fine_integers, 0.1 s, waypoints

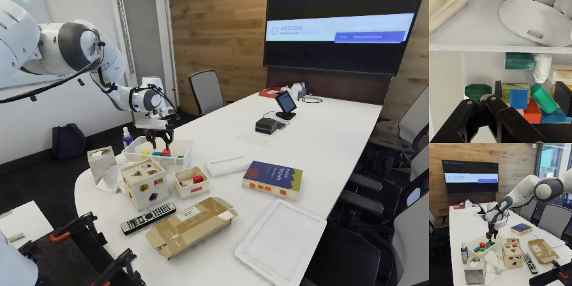R 661 328 133, 0 0 -100, -49 87 0, 62. Camera 79 -489 643, 69 57 -45, 63 -78 -2
66068,32810,13288,7969,-30367,-14,6212

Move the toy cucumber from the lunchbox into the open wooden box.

66848,33435,6288,7890,-30459,-5,6247
